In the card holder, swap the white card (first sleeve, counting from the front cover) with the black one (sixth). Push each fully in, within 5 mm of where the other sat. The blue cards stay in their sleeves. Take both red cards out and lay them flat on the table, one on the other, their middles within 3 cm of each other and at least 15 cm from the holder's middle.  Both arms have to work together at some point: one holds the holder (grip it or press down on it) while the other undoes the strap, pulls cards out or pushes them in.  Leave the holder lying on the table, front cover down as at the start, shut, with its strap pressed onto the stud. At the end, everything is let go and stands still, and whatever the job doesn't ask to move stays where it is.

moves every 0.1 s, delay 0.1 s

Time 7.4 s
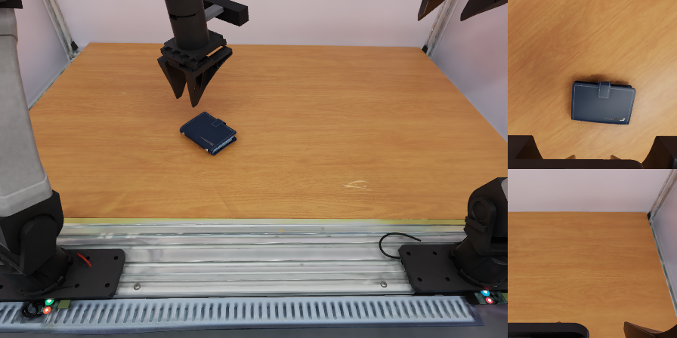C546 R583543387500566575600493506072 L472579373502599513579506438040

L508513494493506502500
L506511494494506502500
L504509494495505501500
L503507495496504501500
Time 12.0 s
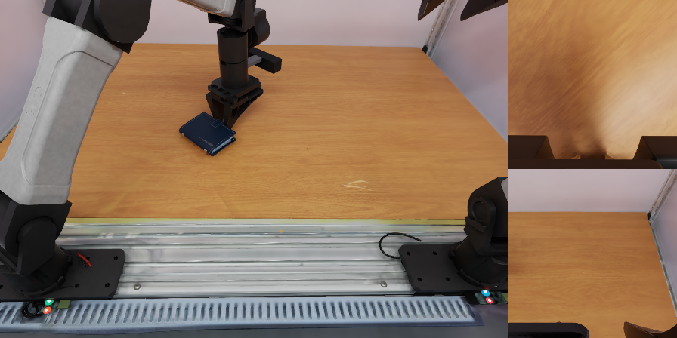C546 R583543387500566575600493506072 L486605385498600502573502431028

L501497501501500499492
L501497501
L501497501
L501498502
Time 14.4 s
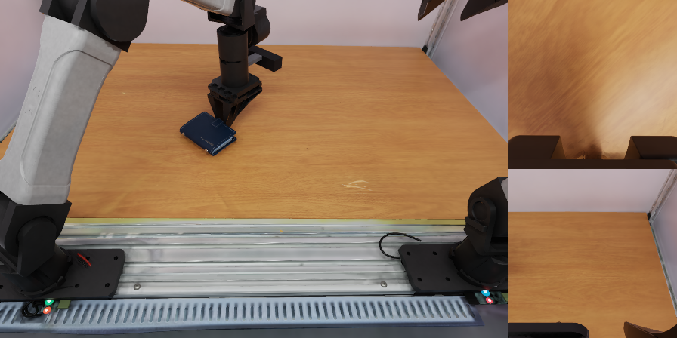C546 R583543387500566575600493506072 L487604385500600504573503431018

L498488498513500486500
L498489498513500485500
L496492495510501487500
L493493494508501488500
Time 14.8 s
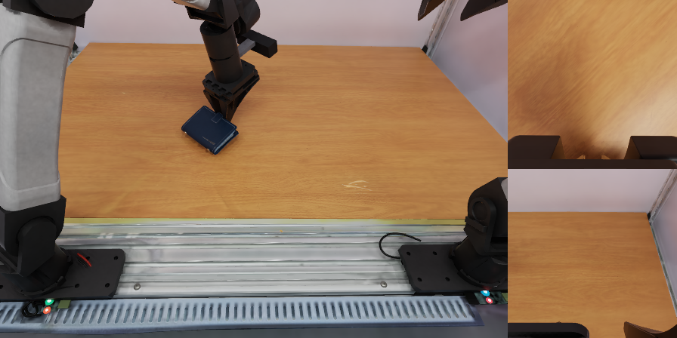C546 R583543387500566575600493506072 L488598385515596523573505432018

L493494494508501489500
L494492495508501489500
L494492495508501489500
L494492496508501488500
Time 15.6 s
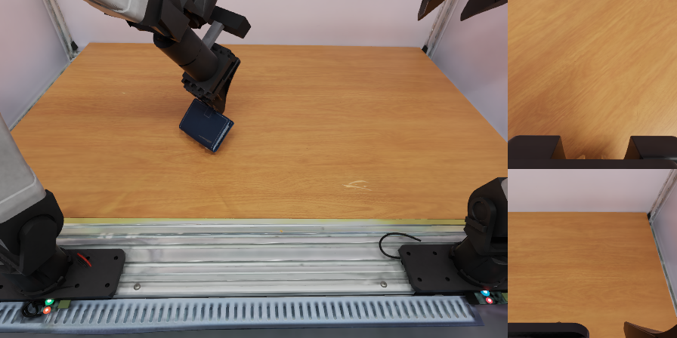C546 R583543387500566575600493506072 L485589383539578549575504434018

L493492493509502489500
L492493492508502489500
L506498493505508489500
L519503493503514488500
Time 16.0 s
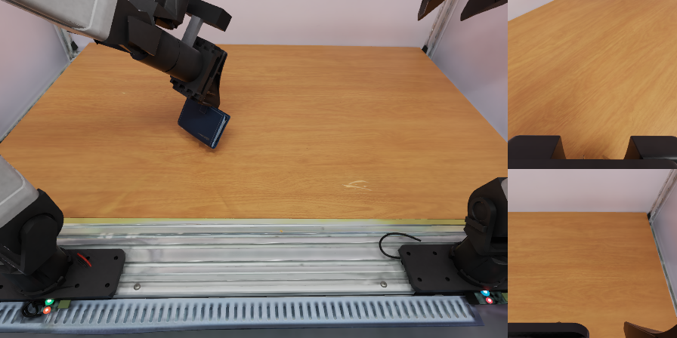C546 R583543387500566575600493506072 L483583381549565559575504434018

L529507492502519488500
L531511489501521489500
L532516487500522490500
L532519486500523490500
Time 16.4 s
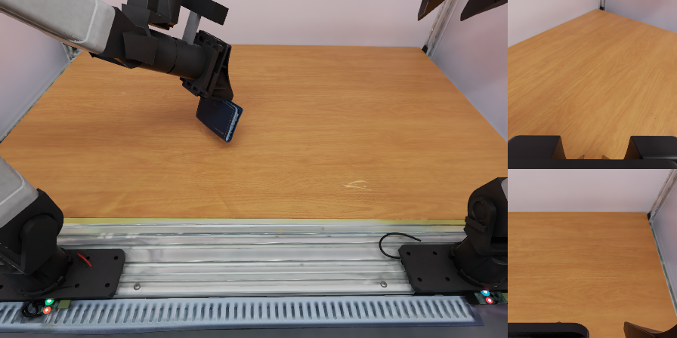C546 R583543387500566575600493506072 L491579381566550556565500424018

L533519486500524490500
L533519484500524490500
L534518483501525490500
L534518482501525490500
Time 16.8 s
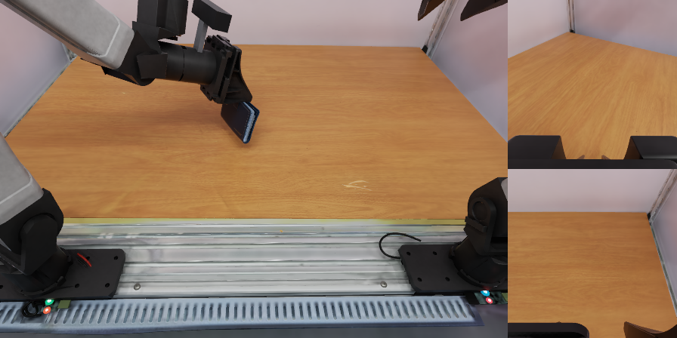C546 R583543387500566575600493506072 L501579380582536544548498412018

L532518482500524491500
L529516485500522492500
L525511489500518493500
L522506493500515494500
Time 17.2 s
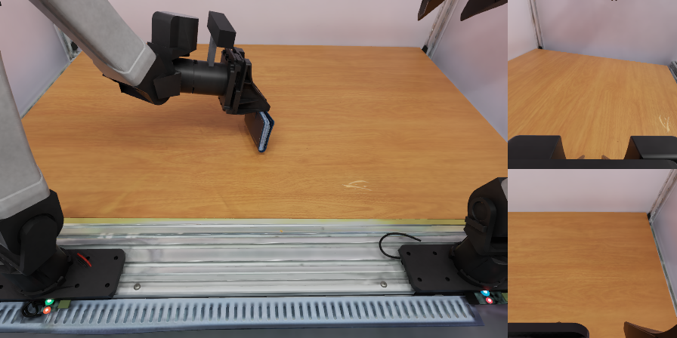C546 R583543387500566575600493506072 L510582376593525527529498404018

L519504495500513494500
L517506497500511495500
L515508497499510496500
L514509497499509497500
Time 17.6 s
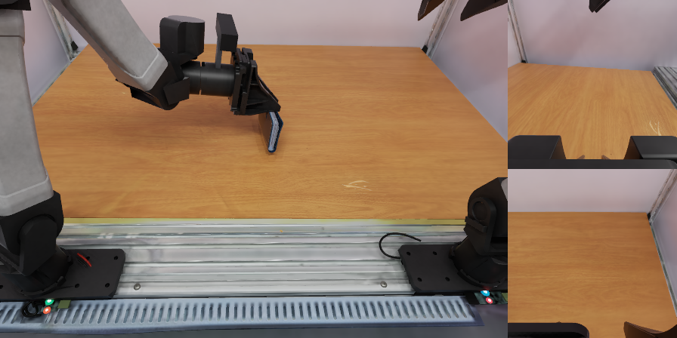C546 R583543387500566575600493506072 L514581375597517518518500402018

L514508497499509497500
L511508499499507498500
L507510500499505493500
L505512500499504488500
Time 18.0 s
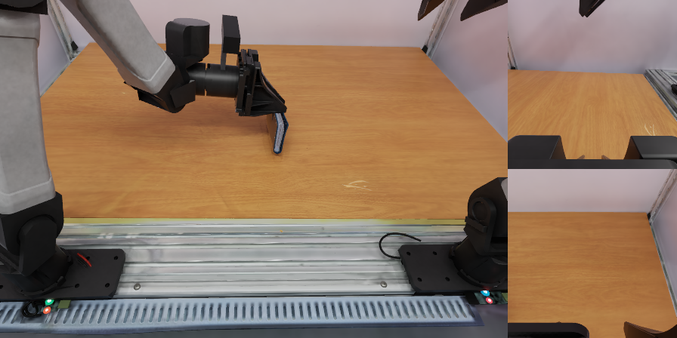C546 R583543387500566575600493506072 L517581374598514513513500401018

L501519498494503493500
L498528494488503500500
L498523494490503502500
L498518497494502502500
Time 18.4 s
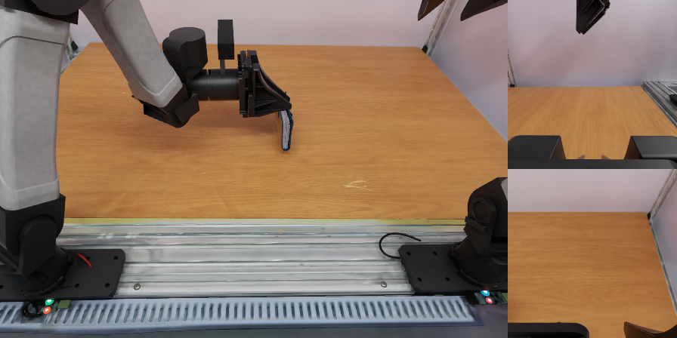C546 R583543387500566575600493506072 L519579374599501510510503401018

L498519498495501502500
L497518498495501502500
L497515499496501502500
L498509500
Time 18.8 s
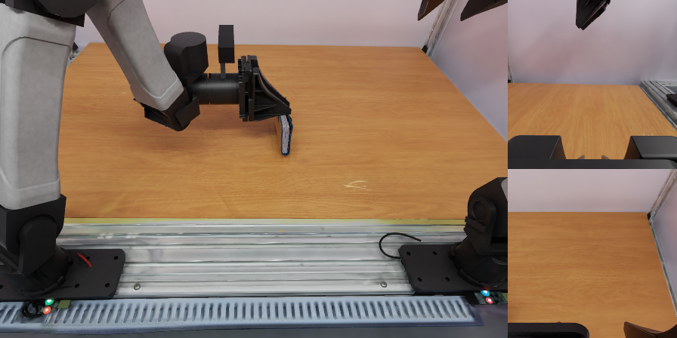C546 R583543387500566575600493506072 L519581374600502509509500400018

L498504501
L498503502
L499503502
L499503502
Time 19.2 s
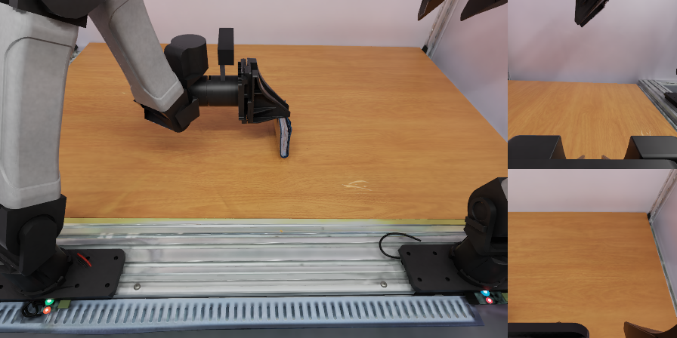C546 R583543387500566575600493506072 L519583373600503508508499400018

L499503502
L500502502
L500502502
L500502502
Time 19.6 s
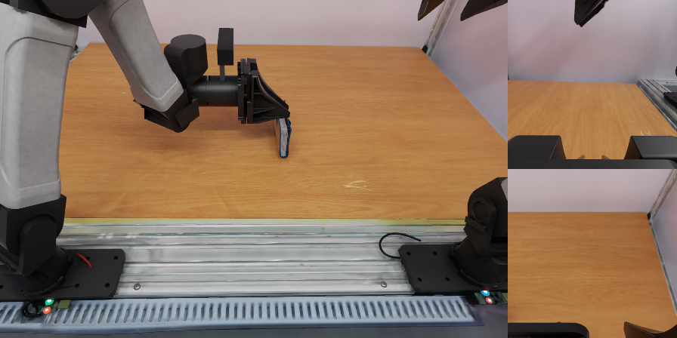C546 R583543387500566575600493506072 L519583373600503508508498400018

L500502502
L500502501
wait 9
L495502501500499501509
L491503500500499502500
L486504500500499503500
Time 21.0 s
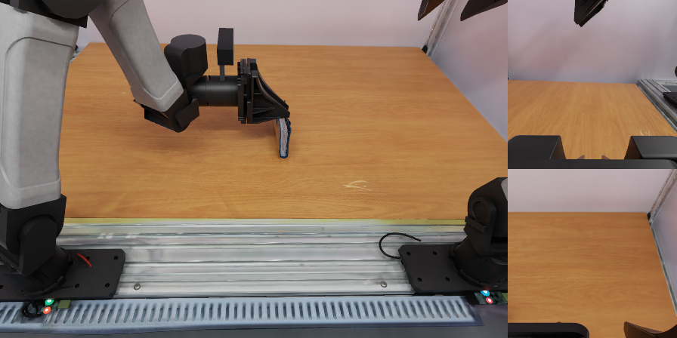C546 R583543387500566575600493506072 L519583373600503507507498400018

L483505500500499504500
L480506500501499504500
L477507500501498504500
L475509499500498505500
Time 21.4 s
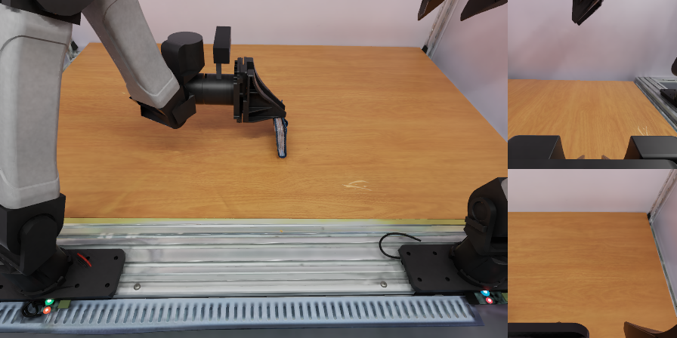C546 R583543387500566575600493506072 L516583373600505505505499400018

L474511499500497505500
L475513499500497506500
L477514499499497507500
L478515499500497507500
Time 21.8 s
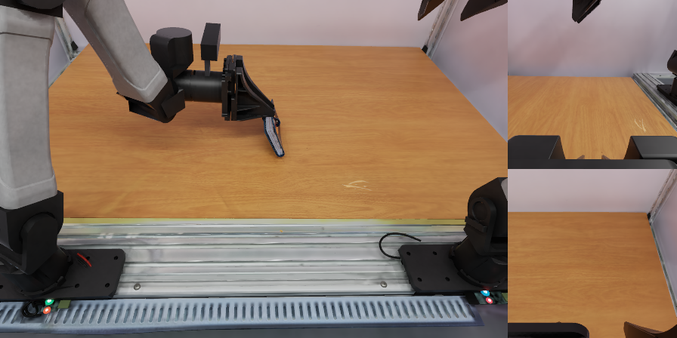C546 R583543387500566575600493506072 L511582373600508504504499400018

L479516499500496507500
L480516498500496507500
L481516498500496507500
L482515498501496507500
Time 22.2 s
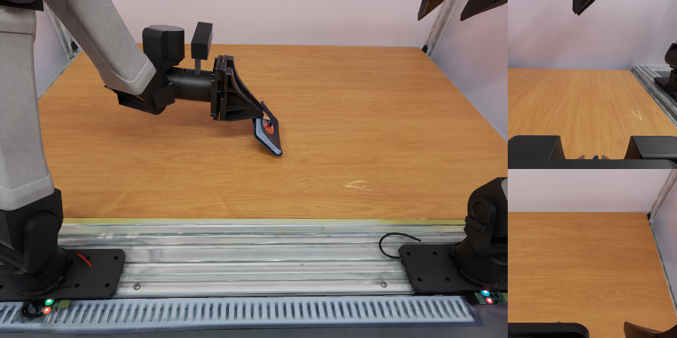C546 R583543387500566575600493506072 L505584373599513504504498400018

L484514498502496507500
L487512497503497507500
L490503499507499505500
L492495499509501503500
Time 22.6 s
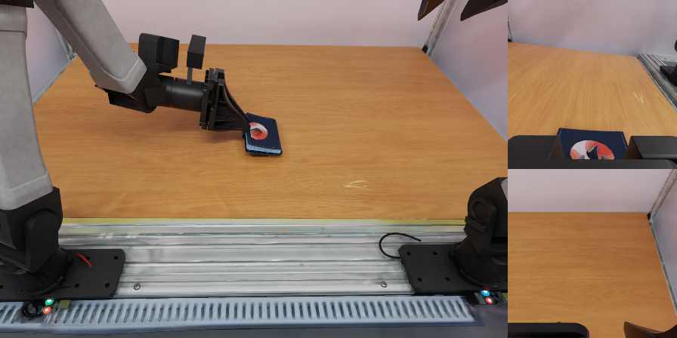C546 R583543387500566575600493506072 L499592372597523508510490401017

L492490501510502502495
L493487502511502501495
L494485503512503501495
L495487503511503501495
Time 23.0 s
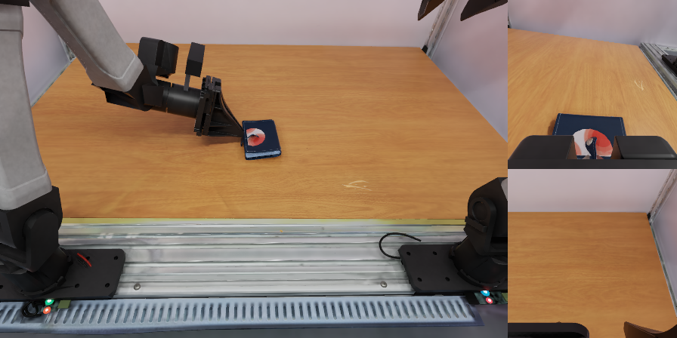C546 R583543387500566575600493506072 L496596371595529507511490401008

L493489504510502502495
L496490504510502501500
L500487507511502499500
L502486507511502499500
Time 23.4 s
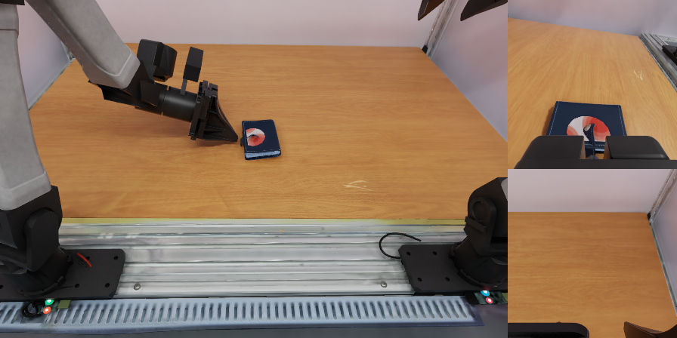C546 R583543387500566575600493506072 L493599370594534507511490401000

L502488506509502499500
L502490505509502499500
L502490506509503499500
L502490505507503499500
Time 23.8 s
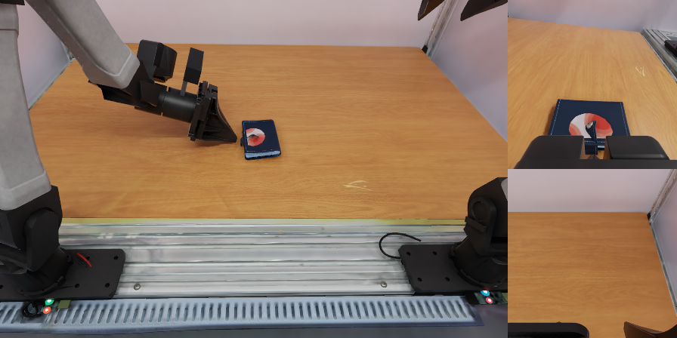C546 R583543387500566575600493506072 L493600371593536508511493401000

L503488505507502498500
L505485508508502497500
L505484508508502497500
L505484507508502497500
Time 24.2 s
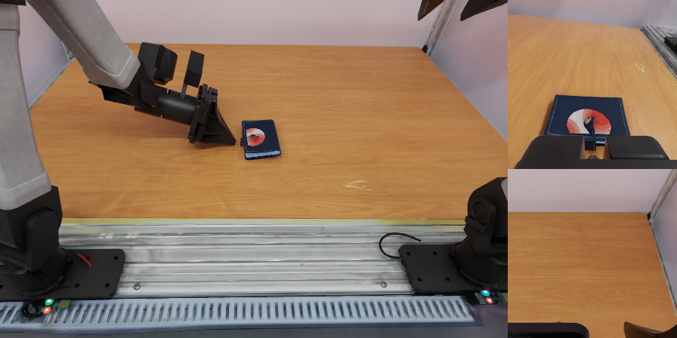C546 R583543387500566575600493506072 L492601370593537507510492401000

L505484508508502497500
L505484507507502497500
L504486505506502497500
L503488502505502497500
L502490500503502498500
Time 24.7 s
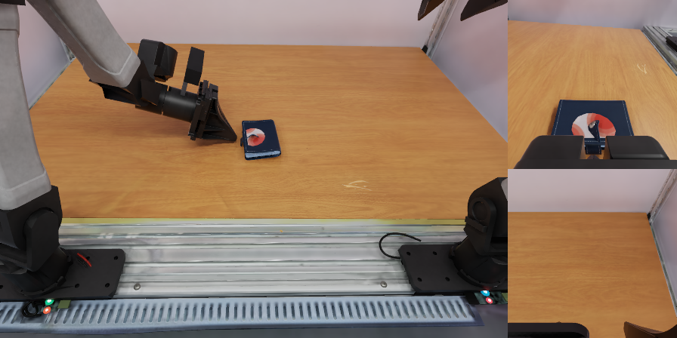C546 R583543387500566575600493506072 L493599372593536508510497401000

L502493499
L501497498
hold
L500501498
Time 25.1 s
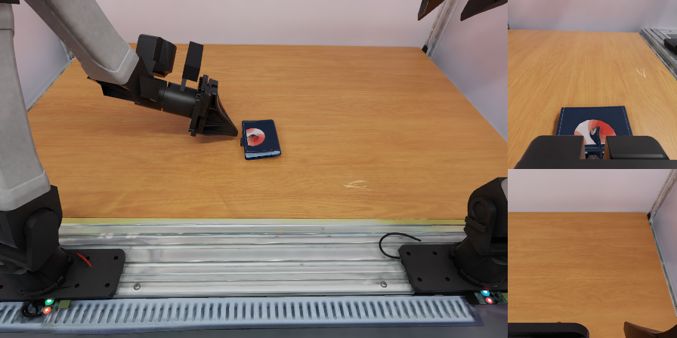C546 R583543387500566575600493506072 L493597372594534508508500400000

hold
hold
hold
hold
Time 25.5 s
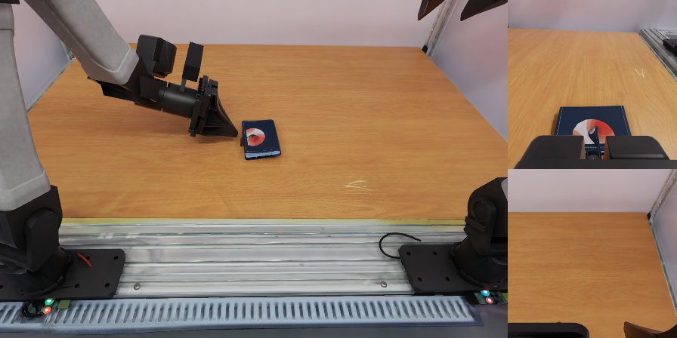C546 R583543387500566575600493506072 L493597372594534507508499400000

R487508497495499502492 L498496500500499505510
R474516495489498504492 L497492500500499510510
R469521494486497505500 L496488505503498512506
R467523497485498505492 L497487511507499513509
R466523495485499505490 L496490510506499515510
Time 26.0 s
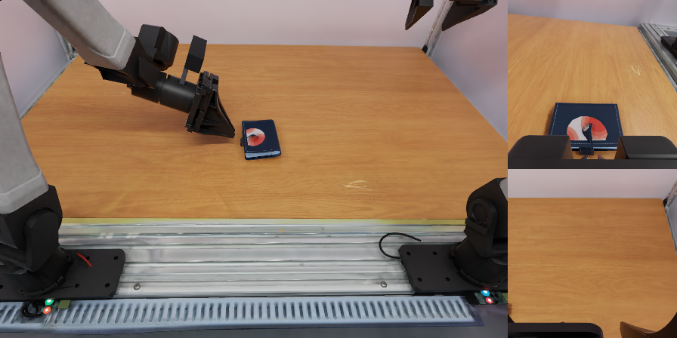C546 R576547385495574567599497511060 L492594370590543505509493401013

R466520496486499506500 L496493509506499515505
R466521496486499506494 L495493509506498515509
R465522496485499506489 L494492508506498516509
R465522495485499506500 L494493508505498516506
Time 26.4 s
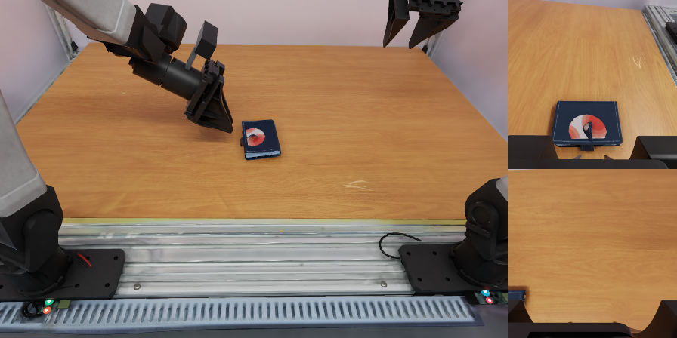C546 R565554382490583554599503514042 L491591370583555505509495401029

R463522494484498507494 L494492509505498516509
R461522493484498507490 L493492509505498517509
R462521494485498507500 L493492508504498516506
R460522493484498507493 L495495508505499511500
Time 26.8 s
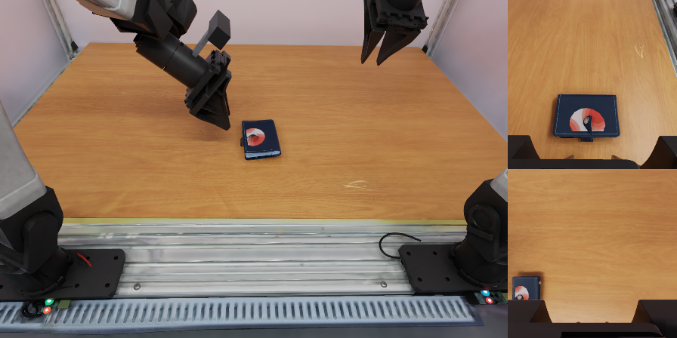C546 R554562380484591539598510516030 L490587370573568504510496401042

R460523492483498507489 L496499508505499506500
R461522492484498507500 L497503505503499504500
R461523491483498507494 L498503503501499503500
R461522490483498507490 L498503502501499503500
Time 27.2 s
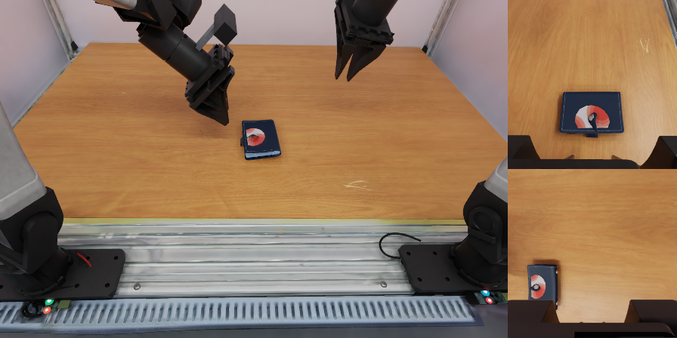C546 R543569378478595524597518517018 L489586371570571507510499401042

R462520491484498507500 L499502502
R473515492488498506500 L499502502
R477512494489499505489
R479510495490499504489
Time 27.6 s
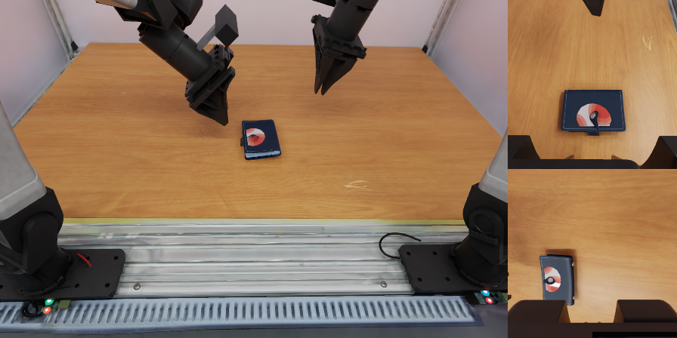C546 R534575376473596510595525516006 L489586372568573508511501401042

R479512495490499504500
R481512493491498503500 L500502499
R484511494492499502500 L501502499
R486509495493499502500
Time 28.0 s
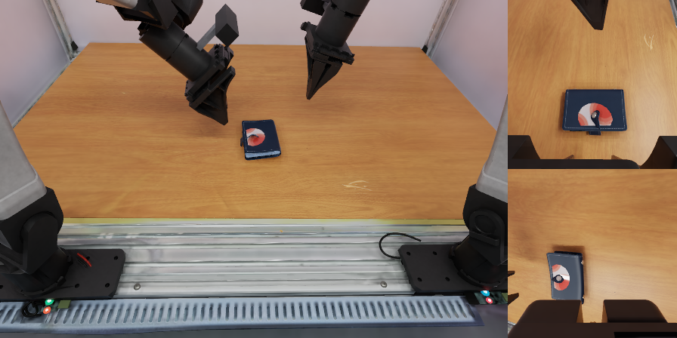C546 R529577375470595504594529515000 L489586372568573508511501401042

R487508495493499502500
R488509495493499501500
R488509496493499501500
R489509496494499501500
